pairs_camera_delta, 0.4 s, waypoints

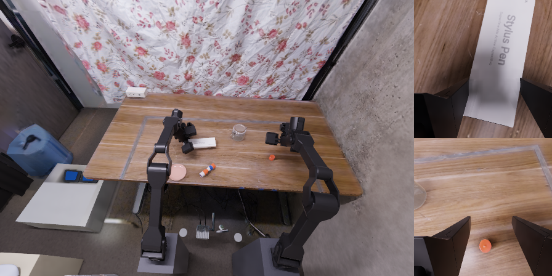R 391 13 913, 9 -1 100, 99 15 -9, 49. L -101 28 1008, 37 41 84, 32 79 -53, 54. Camera 856, 3 -62 -79

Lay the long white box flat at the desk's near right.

R: position x=+0 y=+0 z=+0 rotation rx=-0.1 ry=+0.0 rz=+0.0 grip=+1 | L: position x=-1 y=-6 z=-19 rotation rx=+0.5 ry=+0.1 rz=+0.0 grip=-39
